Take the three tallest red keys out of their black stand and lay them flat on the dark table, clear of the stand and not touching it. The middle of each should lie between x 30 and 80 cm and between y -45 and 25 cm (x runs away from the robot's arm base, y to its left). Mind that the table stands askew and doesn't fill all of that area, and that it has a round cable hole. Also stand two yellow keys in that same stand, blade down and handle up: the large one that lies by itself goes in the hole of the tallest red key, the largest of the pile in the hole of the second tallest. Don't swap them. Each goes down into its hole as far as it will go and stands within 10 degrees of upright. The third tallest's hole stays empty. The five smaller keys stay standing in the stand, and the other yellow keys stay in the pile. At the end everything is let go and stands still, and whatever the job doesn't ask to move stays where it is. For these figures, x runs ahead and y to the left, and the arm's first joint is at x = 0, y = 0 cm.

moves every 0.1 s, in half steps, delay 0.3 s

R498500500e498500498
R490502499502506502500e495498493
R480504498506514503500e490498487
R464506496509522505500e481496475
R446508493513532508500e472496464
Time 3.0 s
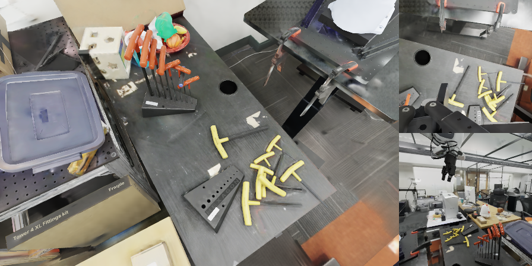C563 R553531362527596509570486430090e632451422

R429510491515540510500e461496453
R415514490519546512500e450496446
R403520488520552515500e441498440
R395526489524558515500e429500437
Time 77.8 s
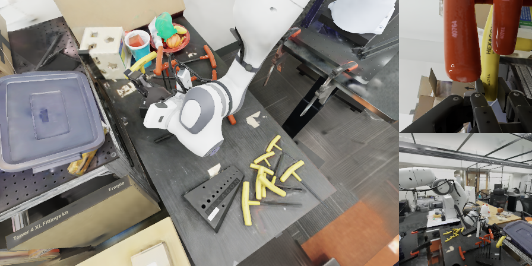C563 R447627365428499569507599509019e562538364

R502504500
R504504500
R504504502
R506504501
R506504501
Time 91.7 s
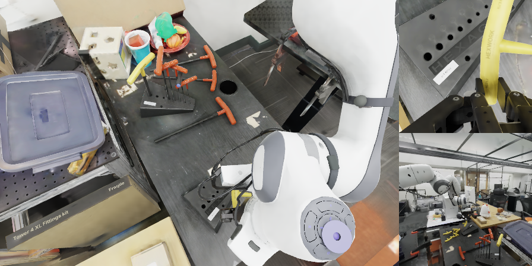C563 R524653270485597517599514507019e569528355

R362414636531506542490
R364418639531508544490
R366422639532508548490
R368424639534510551490
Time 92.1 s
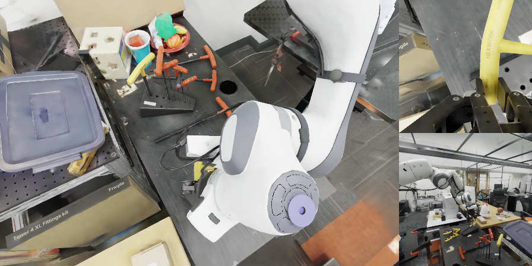C563 R495640288464588530593534510019e566521359

R372430641537510557490
R376436640539510563490
R383448637542510570490
R389462632543510574490
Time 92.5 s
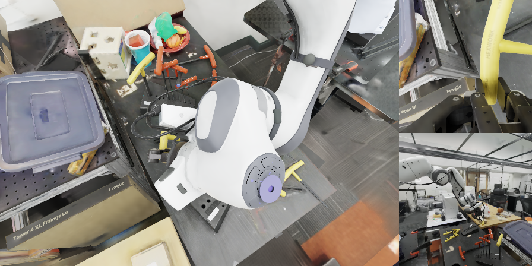C563 R473631307446571544583554515019e566519360

R396482624543508576490
R401498615543508576490
R430508608531510572490
R459512604520510571490
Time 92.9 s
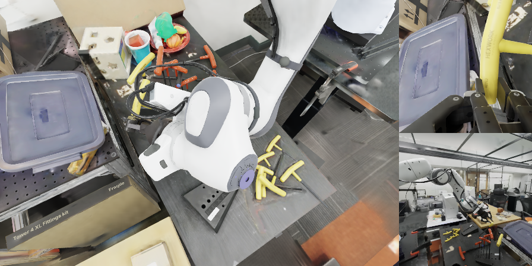C563 R457623325430543557564573524019e567523358

R491510592506510563490
R510504582499508554490
R523500571494508546490
R528496568493508541490
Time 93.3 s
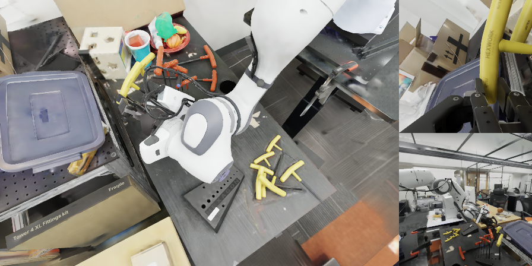C563 R447625344424505565535587535019e568541357

R527496560494506534490
R525498556495506526490
R519496545498504516490
R514494536501504510490
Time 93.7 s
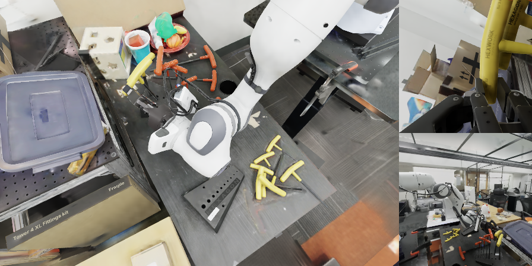C563 R450626352426492567517594530019e569547357

R510492529501504506490
R509492527501504504490
R509494525
R509494525
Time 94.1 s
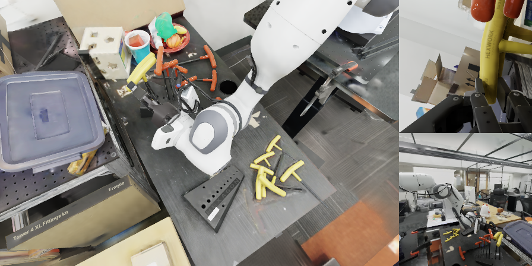C563 R452627354427489567512595529019e569548357

R507496523
R506496517
R503496508
R502496502
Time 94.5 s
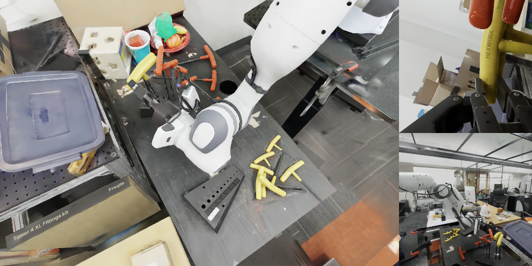C563 R452626356428488568511595529019e569548357

R502496500
hold
hold
R502504500
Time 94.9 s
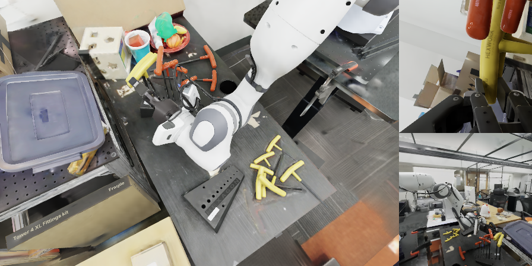C563 R452626357428487568511595530019e569547357

R502506500
R500506500
R500504500
R498504500
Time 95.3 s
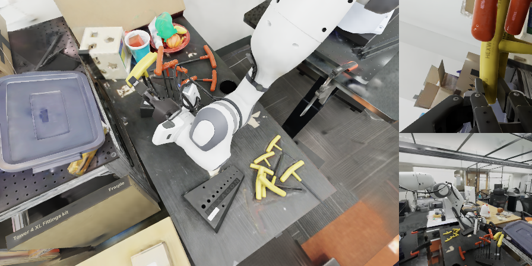C563 R453625357428487568511595530019e569546356

R498504500
R498504500
R500508498
R500510496
R502514496
R500514496
R500514496
R499512496
R497512496
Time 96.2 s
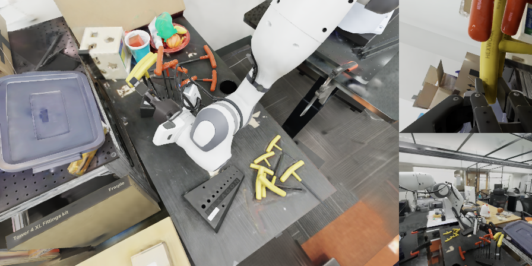C563 R453626357428488569512595529019e569546356

R493510495
R491510495
R491510493
R489510493
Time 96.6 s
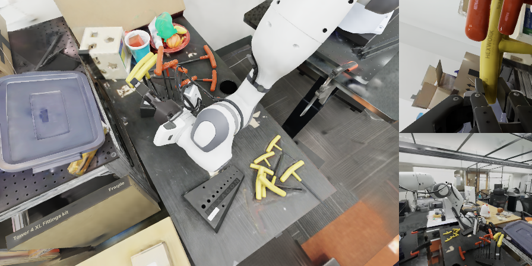C563 R454626357428488569512595529019e569547356

R489510495
R491512495
R490512497
R490512497e496534514
R490510499e496530514
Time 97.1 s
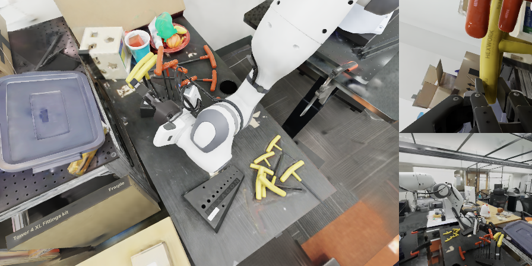C563 R453627356428488569511595528019e570548356

R492506499
R494506499
R496504500
hold
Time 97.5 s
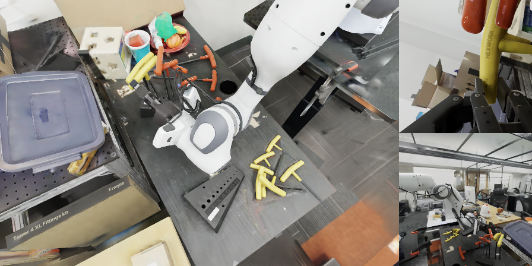C563 R453627356429488569512595529019e570549357

R500496496
R500494496
R500494496
R500494496
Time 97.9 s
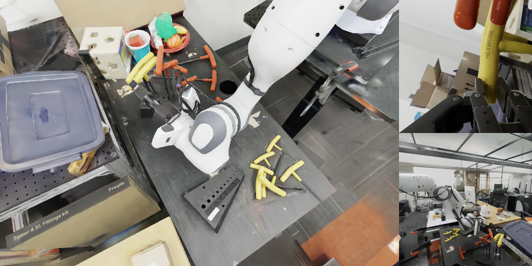C563 R452629356429488569512595529019e569551358

R500494496
R500494496
R500494498
R500494498
R503496504496500503490
R507498509493500505490
R510496517487500508490
R515496526481498510490
R516498532479498509490
R518500536477498507490
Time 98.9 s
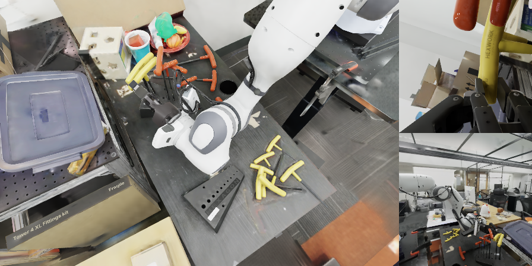C563 R452628356429488569511595528019e569551358

R518506536477498505490
R516510536477498503490
R512516530482498500490
R511520526486500498490
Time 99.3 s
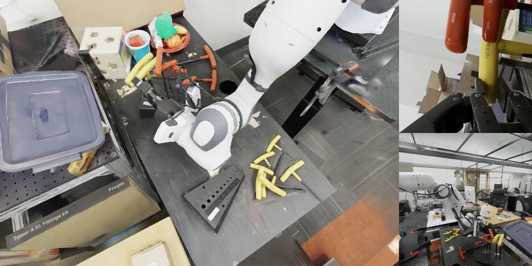C563 R454628360429489569504598520019e568546358

R507518521490500497490
R508518517495500495490
R506520517495500495490
R506524515497500496490
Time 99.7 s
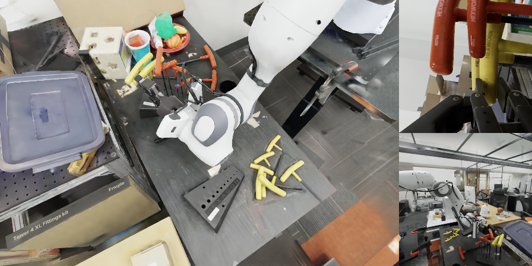C563 R455629362429491570502599514019e568543358

R506528515497500496490
R504526515
R504524513
R504522513
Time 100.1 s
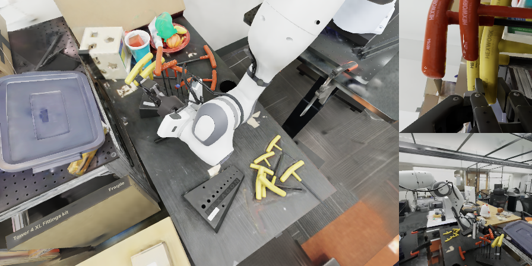C563 R455631362429492570502599513019e567544358

R504520513
R504520513
R504516513
R505510511
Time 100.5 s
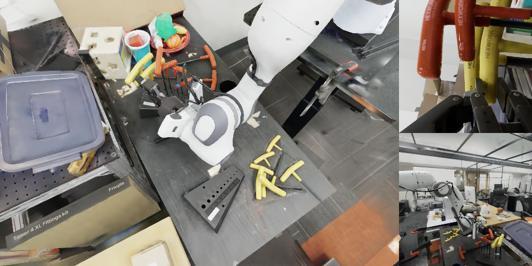C563 R455632362428493569503599513019e567544358

R503504508
R503502506
R503502506
R503502506
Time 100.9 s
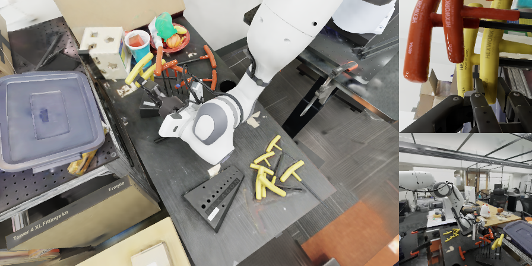C563 R456633363428494569503599512019e567544358

R503502506
R503502506
R503502506
R503502506
R503502506
R503502506
R503502504
R501502504
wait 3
R502502500498500500519
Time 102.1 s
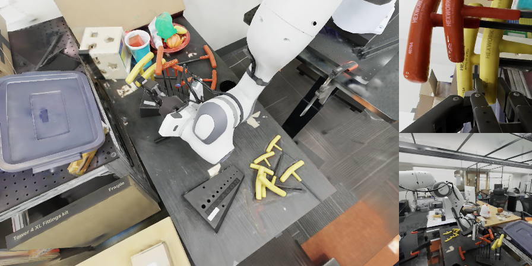C563 R456633364428494569504599512019e567544358

R502502500498500500519
R502502500498500500519
R500502498498500500518
R495496491500498502509
R492488485
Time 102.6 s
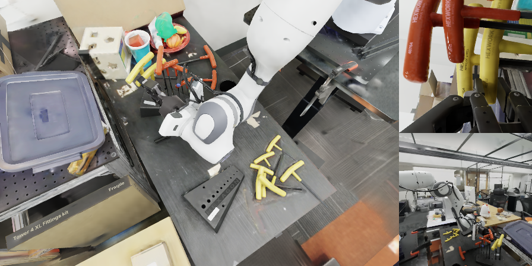C563 R456634365429495570505599512028e567544358

R490486485
R490486485
R492488485
R494492487
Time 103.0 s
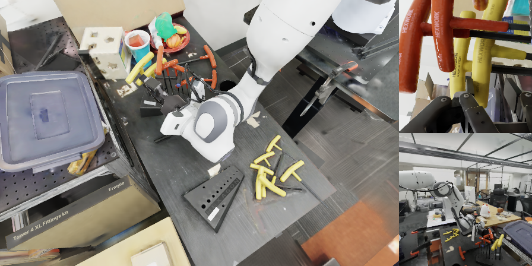C563 R457635366429495570505599512038e567544358

R497496492
R499498496
R503498494
R509498493
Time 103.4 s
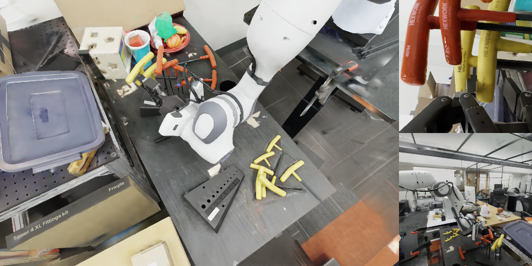C563 R456634364429495570504599511038e567543358

R527498477
R543498463
R558498451
R571500448
